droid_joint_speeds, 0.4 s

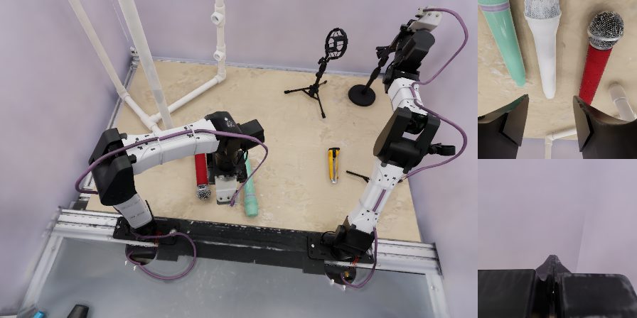R joints -15 132 114 26 0 0, 675 -479 291, 96 -25 13, -25 -97 0, 0. L joints -56 95 79 -75 0 111, 196 71 125, -2 1 -100, -21 98 2, 56. Camera -161 10 869, 46 3 -89, 9 -100 2

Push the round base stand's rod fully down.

[0.00, -0.02, -0.26, 0.44, 0.01, 0.00, 1.00, 0.00, 0.00, 0.00, 0.00, 0.00, 0.00, 0.38]
